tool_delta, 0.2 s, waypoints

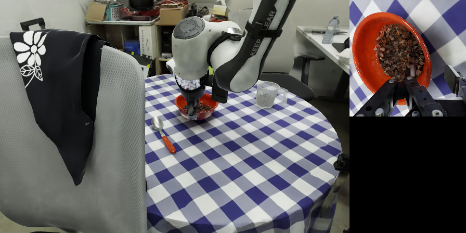R 62 400 677, 10 89 45, -17 46 -87, 45. Camera 462, -1 53 85, 100 1 0

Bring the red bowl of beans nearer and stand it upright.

R498500520497501501501
